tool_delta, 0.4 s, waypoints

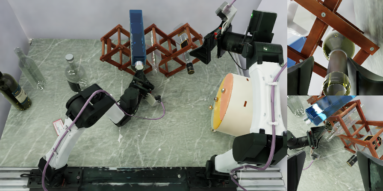R 212 572 549, -75 32 58, 62 2 79, 86. L 9 861 631, 39 5 92, -23 97 5, 56. Camera 949, 3 86 51, 100 -3 0

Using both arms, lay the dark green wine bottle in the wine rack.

R500500500500500500501 L503521496493501500501
